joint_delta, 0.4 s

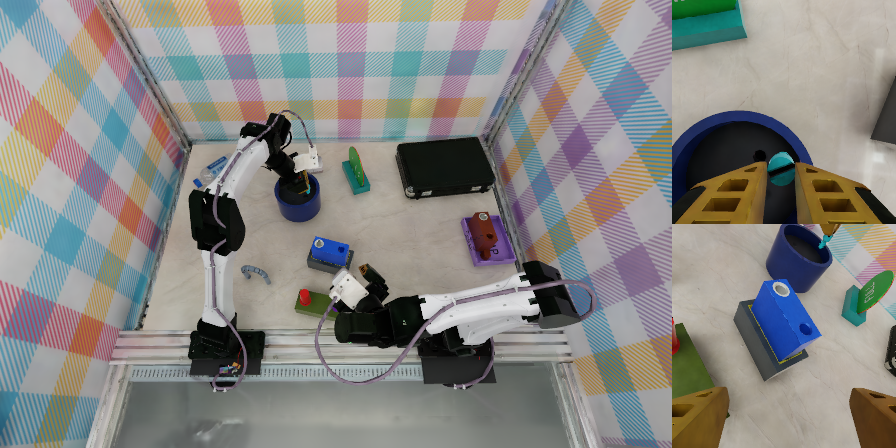R joints 95 71 46 -36 55 25, 116 -28 185, 79 35 -50, 58 -69 44, 69. L joints -17 126 121 -74 26 64, 430 99 158, 3 -48 -88, -99 -11 2, 15. Camera -172 1 967, 50 1 -87, -1 -100 -1

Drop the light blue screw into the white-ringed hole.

R500500500500500500501 L447324372488491428485
